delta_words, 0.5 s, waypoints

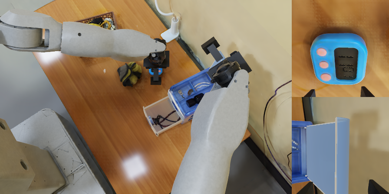R 240 748 322, 23 83 51, 78 -47 41, 49. L 26 1025 459, 0 98 19, -100 0 2, 39. Camera 1089, -2 96 29, 100 2 0

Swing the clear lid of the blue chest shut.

R right 8 down 29 away 7 tipaway 0 open 1 L left 1 down 11 tipnear 1 ccw 2 open 41
